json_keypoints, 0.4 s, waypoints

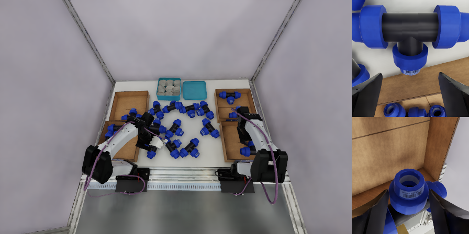R 165 -397 108, 1 -49 -87, 3 -87 49, 55. L 180 222 78, -6 -17 -98, -92 39 0, 75. Camera -159 -4 981, 49 5 -87, 1 -100 -5
{"right": {"points": [164.0, -338.6, 212.3, 163.5, -364.8, 89.4, 165.9, -430.0, 126.1]}, "left": {"points": [188.0, 242.1, 196.1, 136.5, 240.7, 77.8, 224.1, 204.0, 78.2]}}

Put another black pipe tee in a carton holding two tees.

{"right": {"points": [170.7, -335.6, 175.6, 174.0, -382.7, 64.0, 175.3, -411.8, 81.5]}, "left": {"points": [187.1, 242.0, 144.5, 136.0, 242.4, 25.9, 224.5, 206.2, 26.1]}}
